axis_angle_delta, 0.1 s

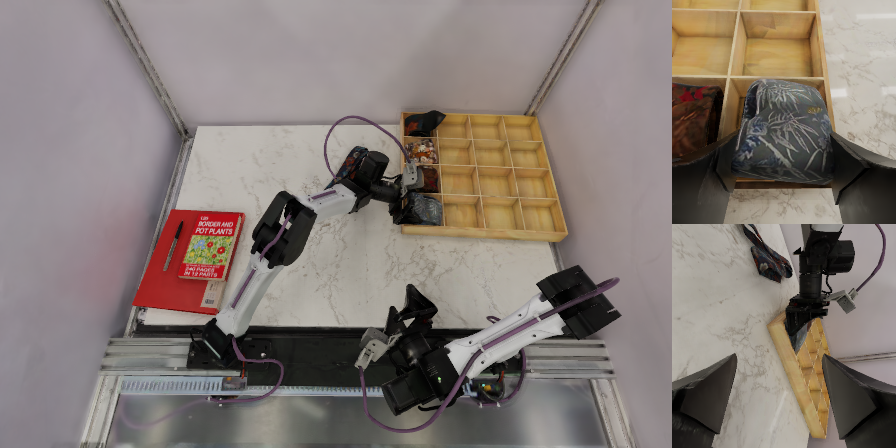R 90 -104 155, 90 42 -14, 31 -36 88, 83. L 391 -189 65, -8 -95 -31, -100 7 4, 74. Camera -165 13 955, 49 3 -87, 1 -100 -3

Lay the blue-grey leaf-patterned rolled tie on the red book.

right position: 0.0 0.0 0.0; rotation: 0.30 -0.82 -0.48 0.2; gripper: 8.4
left position: 0.0 -0.2 0.7; rotation: -0.72 -0.69 -0.04 1.4; gripper: 3.3
